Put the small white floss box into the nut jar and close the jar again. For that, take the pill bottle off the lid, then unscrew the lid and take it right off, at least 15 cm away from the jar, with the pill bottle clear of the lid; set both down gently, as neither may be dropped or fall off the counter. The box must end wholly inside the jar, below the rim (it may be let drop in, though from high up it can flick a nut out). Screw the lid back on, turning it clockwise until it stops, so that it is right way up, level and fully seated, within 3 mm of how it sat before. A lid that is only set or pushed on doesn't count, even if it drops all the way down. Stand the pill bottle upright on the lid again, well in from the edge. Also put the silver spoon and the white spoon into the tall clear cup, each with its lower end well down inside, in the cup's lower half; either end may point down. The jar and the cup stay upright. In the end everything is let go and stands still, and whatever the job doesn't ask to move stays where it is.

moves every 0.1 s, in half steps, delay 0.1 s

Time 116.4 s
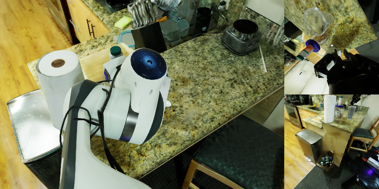C550 R484650361474590536479531407033e503583217

R535424545493462465490
R535436545494460463490
R534444544494460463490
R529454545494460463490
R525458545493458465490
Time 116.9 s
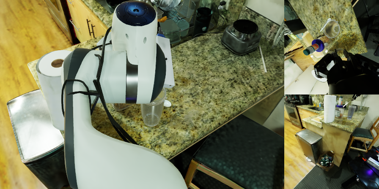C550 R493638367491595529507530405033e506585227

R523460544493458465490
R523460544493458465490
R523460544493458465490
R523458544493458465490
R521458543493458465490
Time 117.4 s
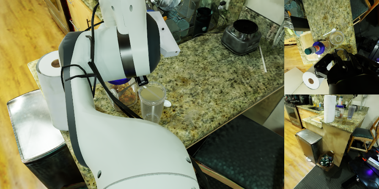C550 R501631373509596526536521409033e508588237

R522458541494460463490
R522460541494460463490
R520460541493460465490
R520460541493458465490
R523460540493458465490
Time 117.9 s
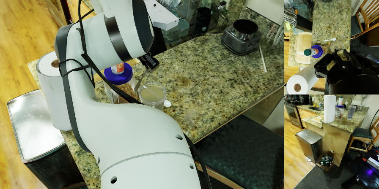C550 R509624381529592528562504422033e508591245

R518476536493462469490
R513492531494468474490
R503530523495476481490
R495560517496482488490
R488584512499486493490
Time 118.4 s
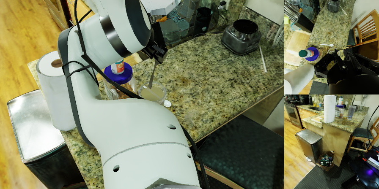C550 R514624386539587530574490433033e508593249

R489598506500490496490
R492592499501494498490
R494592493
R493590491
R492586488
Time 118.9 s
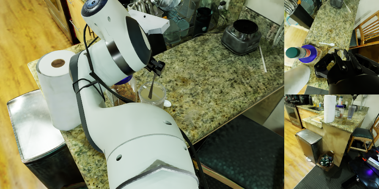C550 R514642388539587530576487437033e509593249

R491580485
R491570485
R491558485
R493546486
R492528488
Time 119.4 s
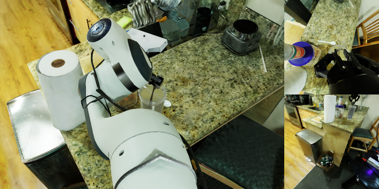C550 R514655388540587530576487437033e510593249

R492520488
R491516490506500500490
R491516490506500500490
R491518490
R491518490
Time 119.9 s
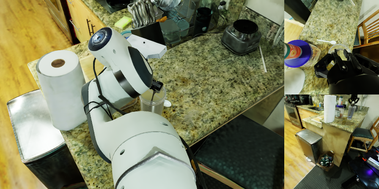C550 R514660388540587530576487437033e510593249

R491516490
R490514492
R492508492
R492504492
R492500494
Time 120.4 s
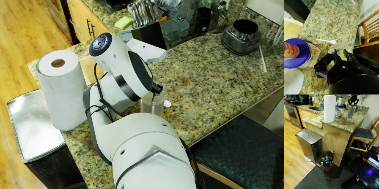C550 R514663387540587530576487437033e510593249

R490498494
R490498494
R490498494
R492498492
R495496491
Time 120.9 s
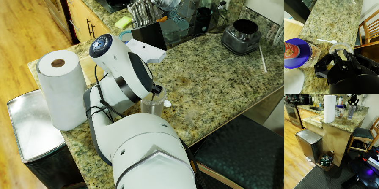C550 R514664387540586531576488437033e510593249

R497496492
R499496493
R499498497
hold
hold
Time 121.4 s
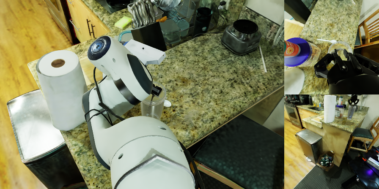C550 R513663386540586532576489436033e510592247

hold
hold
hold
hold
hold
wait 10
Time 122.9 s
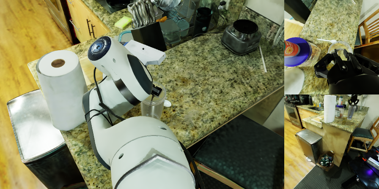C550 R513664386540586532576489436033e510592247

hold
R499498502500500500514
R499498502500500500514
R500500500500500500514
R500500500500500500507
hold
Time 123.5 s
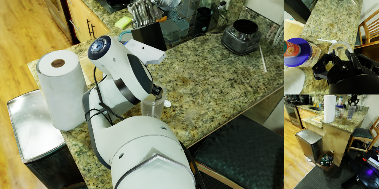C550 R513663386539586532576489436048e510592247

hold
hold
hold
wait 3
R502460501
R504422502499502502500
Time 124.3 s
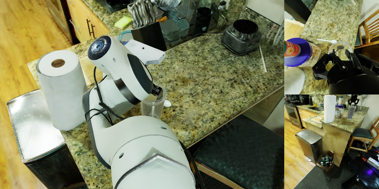C550 R513663387539586532576489436048e510592247

R524414510496506509507
R540422514493510517507
R557462524491516527505
R568500535491520533500
R562526539489518532500
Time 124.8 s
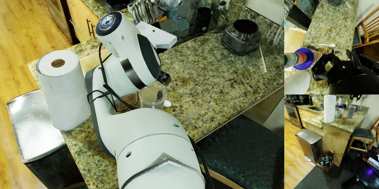C550 R520650390537588531572495431055e512593249

R557542541489520537500
R547548539489524541500
R530546527490526546500
R516544520491528548500
R502542512490532550500
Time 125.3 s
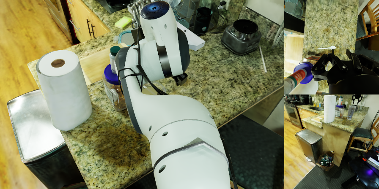C550 R533658397519596523558508419055e519601260

R492540508492534551500
R487538505492534551500
R488538504492534551500
R487538501492534551500
R487538501492534551500
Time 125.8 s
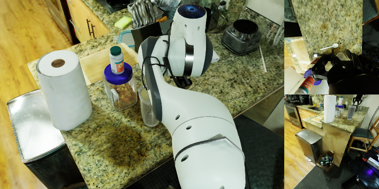C550 R534667398495598519535519408055e526607265

R487538501492534551500
R486538503492534551500
R486536503492534551500
R485534505493534549500
R486534507495534550500
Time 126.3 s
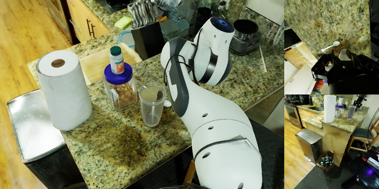C550 R536674399474595518511522403055e532611267

R485534509496534550500
R487534510497534549500
R489538506495534548500
R488538504495534548500
R488538504495536548500
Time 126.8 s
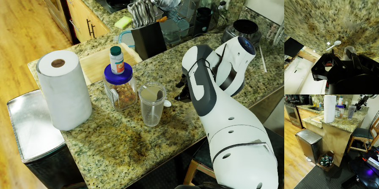C550 R537682400452585523484518403055e539615268

R488536502496534546500
R487530499497530540500
R487524499496526535500
R484514496496518524500
R484510496496514520500
